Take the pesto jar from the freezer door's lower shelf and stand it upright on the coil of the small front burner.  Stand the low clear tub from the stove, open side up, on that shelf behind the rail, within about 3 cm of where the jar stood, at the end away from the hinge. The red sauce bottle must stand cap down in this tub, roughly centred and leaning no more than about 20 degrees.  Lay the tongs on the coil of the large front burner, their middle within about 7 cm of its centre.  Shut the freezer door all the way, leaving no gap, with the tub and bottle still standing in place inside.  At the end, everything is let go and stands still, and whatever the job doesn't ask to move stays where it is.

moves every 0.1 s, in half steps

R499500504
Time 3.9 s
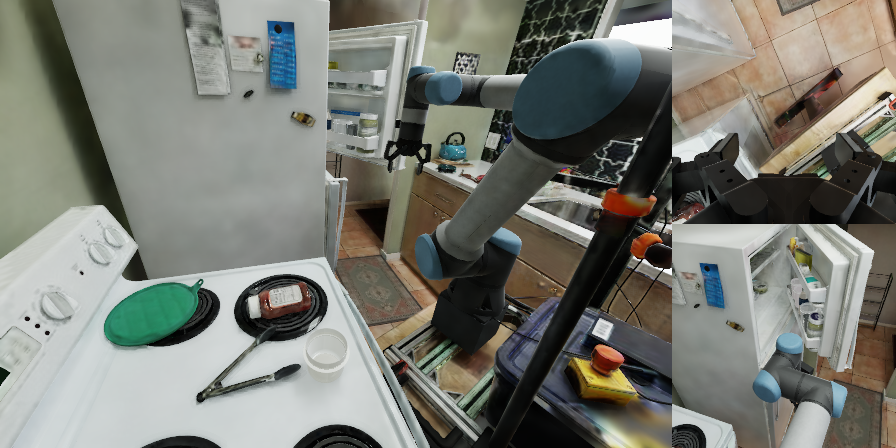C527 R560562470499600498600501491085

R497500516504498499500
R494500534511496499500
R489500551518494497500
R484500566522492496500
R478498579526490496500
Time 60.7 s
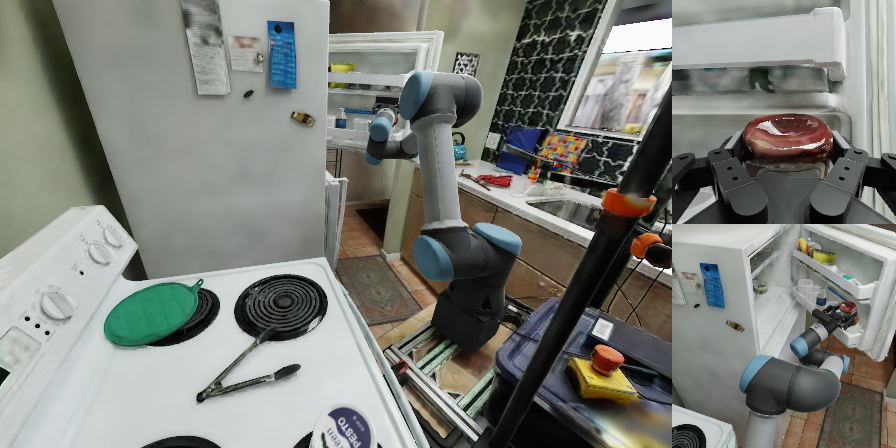C527 R564512580528471592596499471071

R512510522496500501490
R511508524491500503490
R511506526484500505490
R511504524481500507490
R512502522479502506490
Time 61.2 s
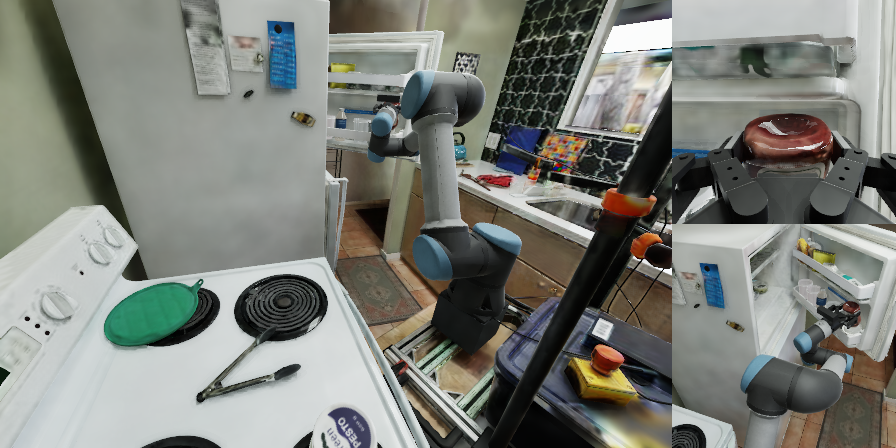C527 R566514586528482594596499471071

R510500522479502506490
R510500522479502506490
R510498522479500506490
R510500522481500507490
R510500522481500507490
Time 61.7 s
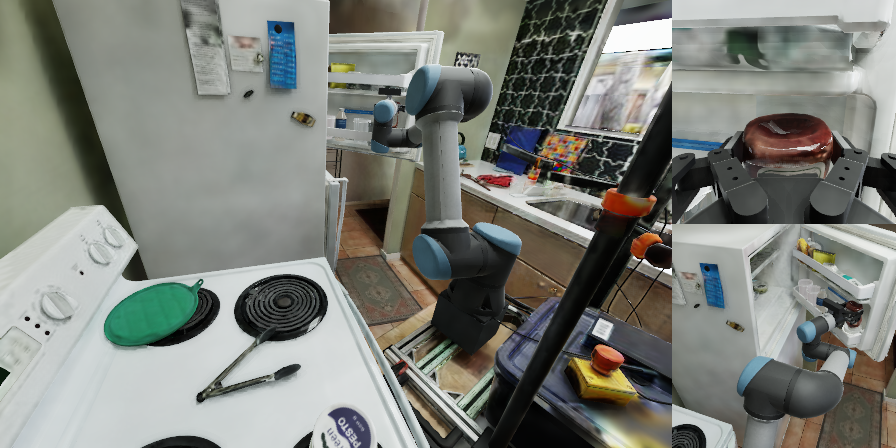C527 R567516591529499596596499471071

R510504522481500507490
R509506519481500507490
R507508519483500507490
R507508519484502505490
R507510519486502506490
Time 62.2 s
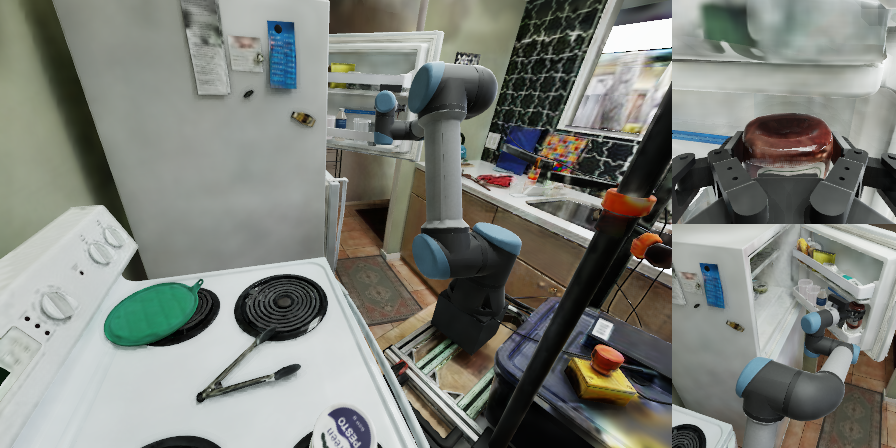C527 R568519596529514595596499471071

R505512516486500504490
R503508509493500504490
R505508506493500502490
R505508506495502503490
R502512507493502502490
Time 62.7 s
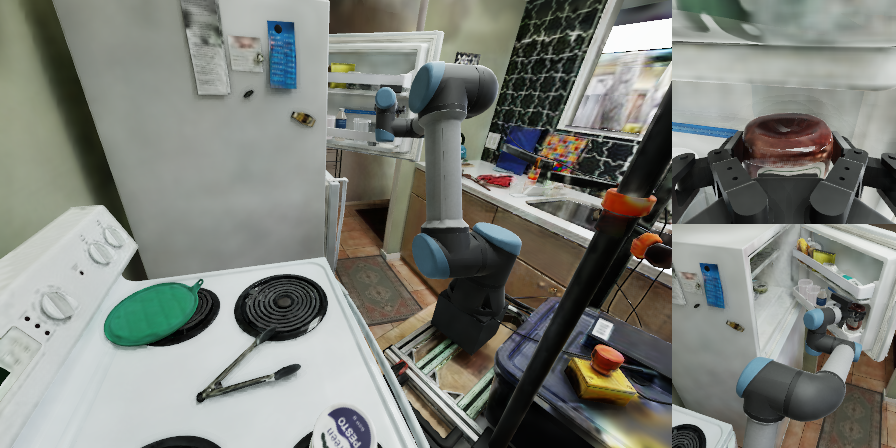C527 R568522598529522593596499471071

R501510504
R501514502
R501514502498502501490
R501514502
R501514502
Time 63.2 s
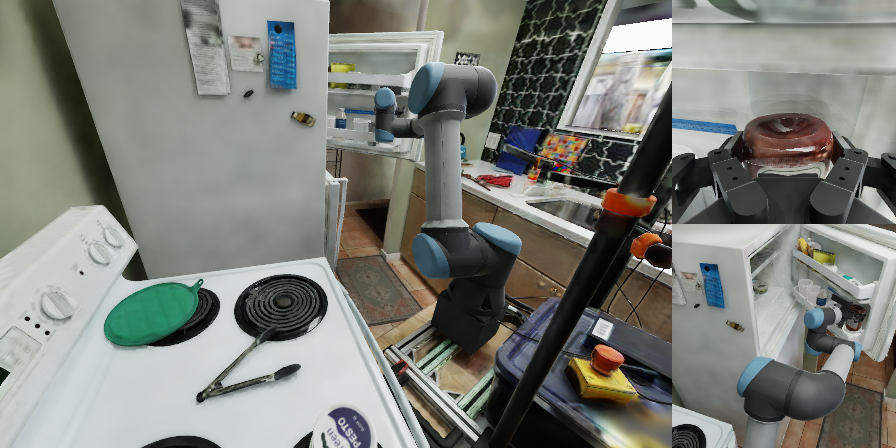C527 R569524599530524592595500469071

R499514502
R499514502498502499490
R500514500
R498514499
R498512499
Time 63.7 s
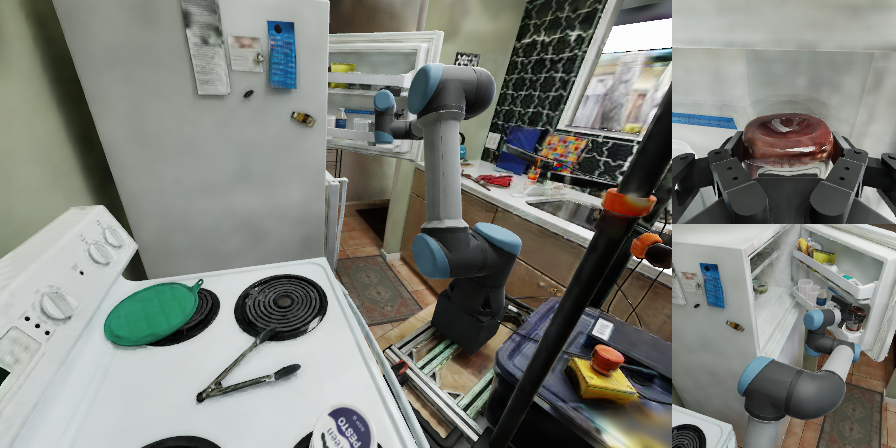C527 R569526599531524592595499468071

R498510501
R498510499
R498510499
R498510499498500501490
R500510500
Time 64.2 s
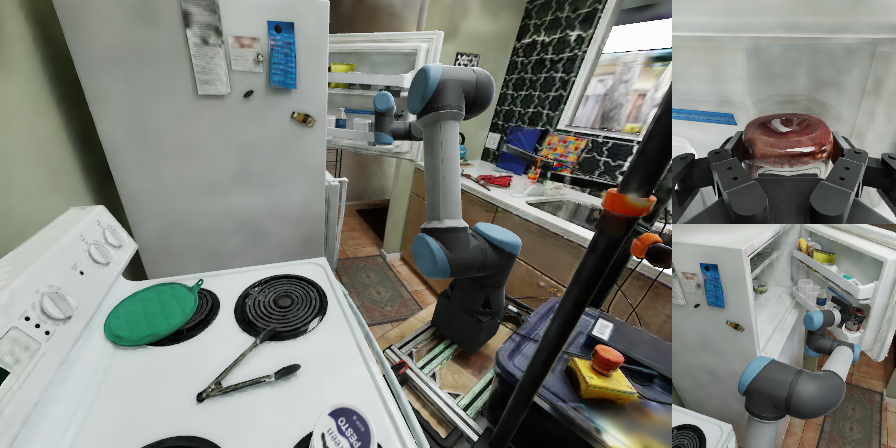C527 R568527599531525592595499468071

R500510500
R500508500
R500508500
R500510500500502500490
R500510500
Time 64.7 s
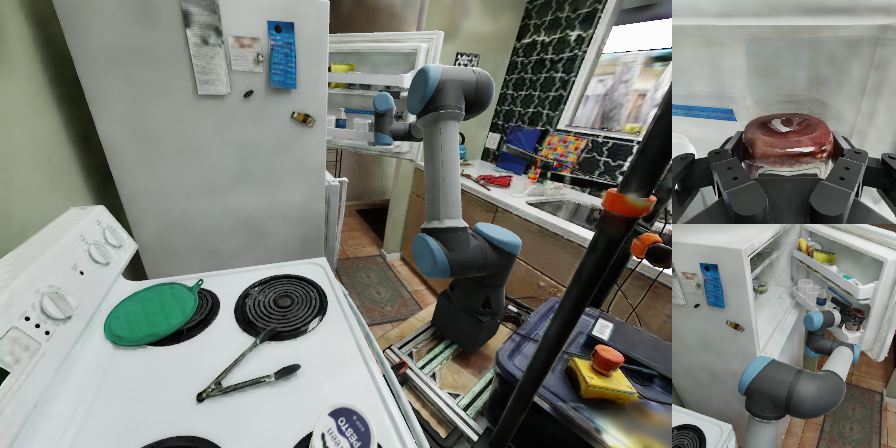C527 R569529599531525592595500468071

R500510500
R498506499
R498504499
R498504499
R500504500
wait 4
R500502500498500499514
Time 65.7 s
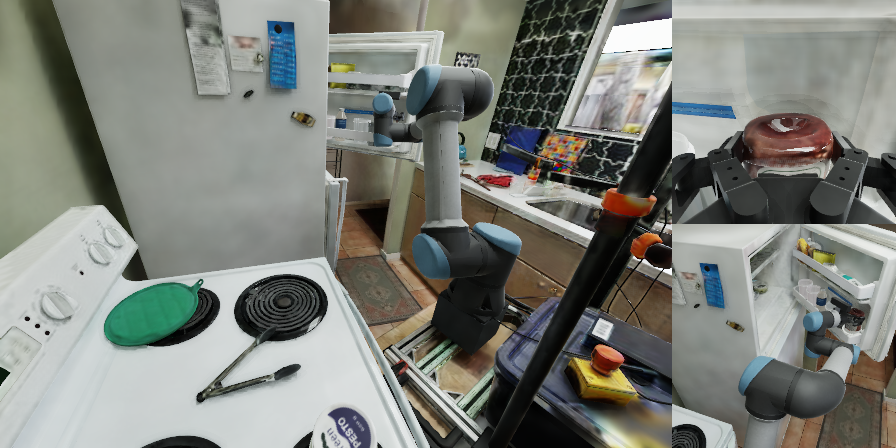C527 R569529599531525592595500468071

R500502500498500499512
R500502500498500499512
R500500500500500500508
R493490483
R485478468
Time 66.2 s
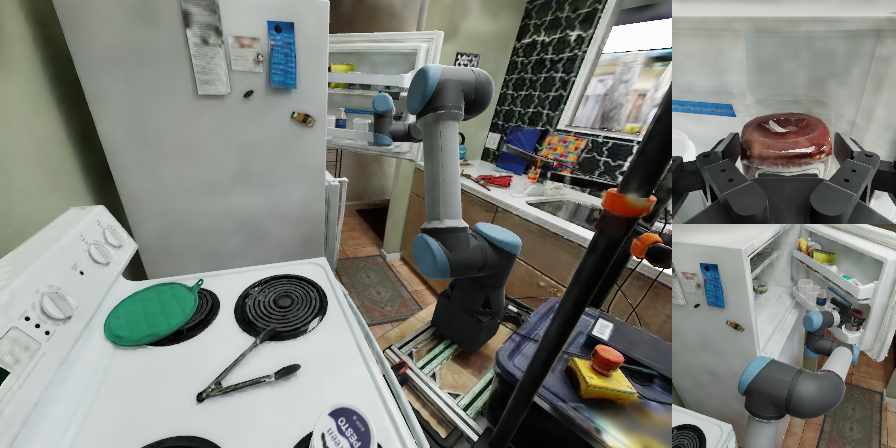C527 R568529598531526591595499468083

R481466452
R482460450
R485456445
R486452443
R492450437501496498500
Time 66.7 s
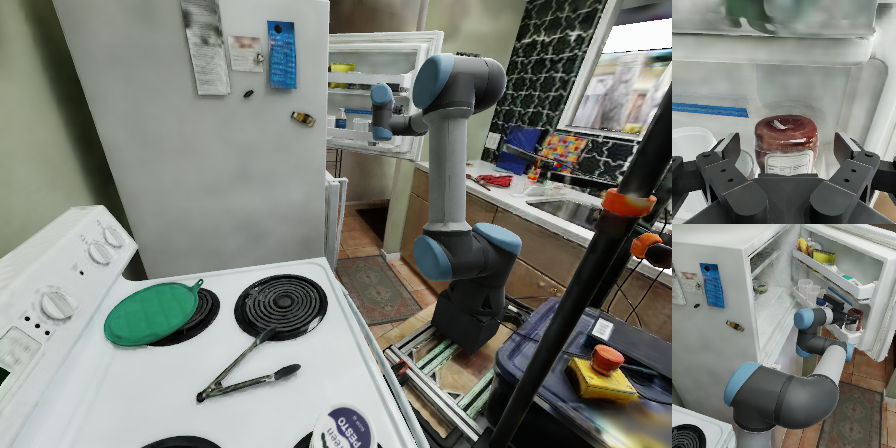C527 R564521586531526591595499468083

R498448432499490496500
R511444424498482493500
R522442423499474491500
R542434431498468487500
R555430444499462483500
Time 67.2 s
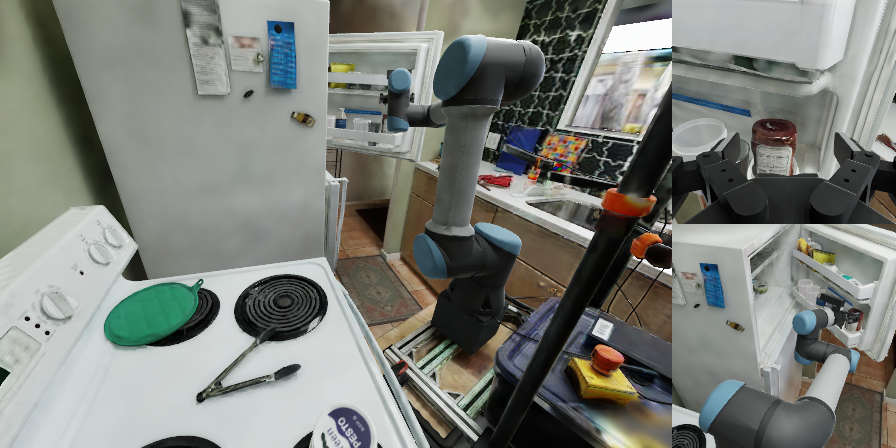C527 R568510571516526595599492485083

R564428457500460481500
R564434463500460481500
R562440467500462479500
R560444468500462479500
R556448469502462480500
